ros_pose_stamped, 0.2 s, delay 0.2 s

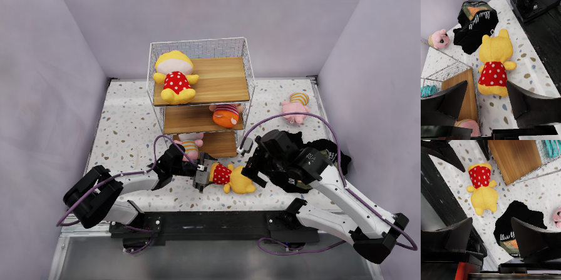R 155 -150 210, 35 48 -80, 89 -43 13, 88. L 182 0 101, 0 -94 -33, -89 15 -43, 88. Camera -150 6 980, 47 0 -88, -1 -100 -1
right_pose: {position: {x: 0.1551, y: -0.1501, z: 0.2100}, orientation: {x: -0.794, y: -0.522, z: -0.293, w: 0.108}}
right_gripper: {position: 0.0878}
left_pose: {position: {x: 0.1825, y: -0.0004, z: 0.1013}, orientation: {x: 0.424, y: -0.696, z: 0.493, w: 0.304}}
left_gripper: {position: 0.0881}

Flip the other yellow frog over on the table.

right_pose: {position: {x: 0.1549, y: -0.1500, z: 0.2100}, orientation: {x: -0.793, y: -0.522, z: -0.293, w: 0.108}}
right_gripper: {position: 0.0886}
left_pose: {position: {x: 0.1706, y: 0.0011, z: 0.0940}, orientation: {x: 0.397, y: -0.705, z: 0.490, w: 0.324}}
left_gripper: {position: 0.0882}
